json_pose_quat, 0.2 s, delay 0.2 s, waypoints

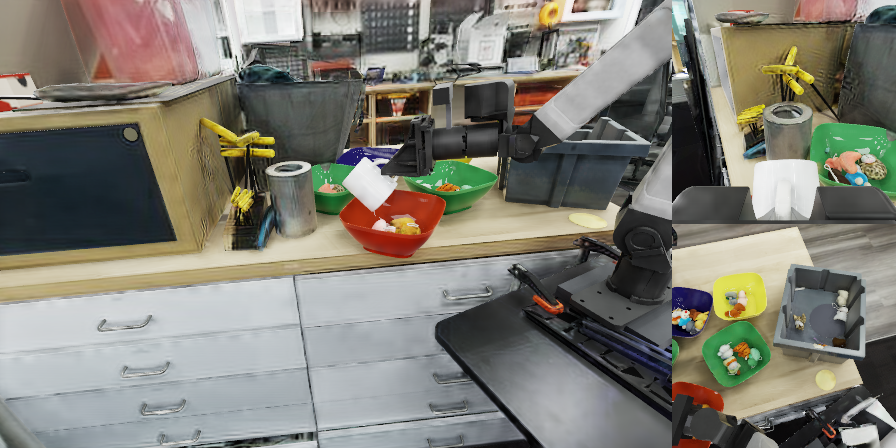R 344 233 166, 69 71 -12, 71 -70 -3, 10. Camera -182 564 386, 82 -33 -48, -41 -91 -6
{"arm": {"position": [0.344, 0.233, 0.166], "rotation": [0.266, -0.694, -0.280, -0.608], "gripper": 0.010}}

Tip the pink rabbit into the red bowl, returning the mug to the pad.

{"arm": {"position": [0.363, 0.248, 0.182], "rotation": [0.224, -0.755, -0.307, -0.534], "gripper": 0.000}}
